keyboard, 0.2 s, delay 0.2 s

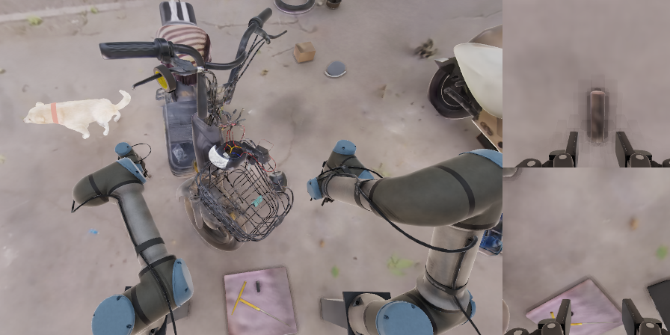R 298 1093 363, -14 93 -35, 89 -3 -45, 48. L -643 1421 640, 0 100 -1, -44 0 90, 37. Camera 1467, 0 90 43, 100 0 0

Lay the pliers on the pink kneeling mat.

R> d57 f68 w68 i4 e8 l3 L> x1
